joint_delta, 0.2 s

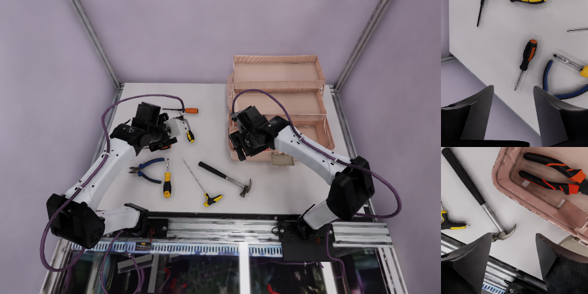R joints 41 87 72 -49 3 10, 251 -85 158, 38 26 -89, 51 -86 -3, 62. L joints -19 67 60 -44 -3 54, 300 249 200, 62 -14 -77, -76 -36 -54, 57. Camera -205 -8 944, 52 2 -85, 3 -100 -1

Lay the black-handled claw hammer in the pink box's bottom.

R565504455519523422499 L500500500500500499501
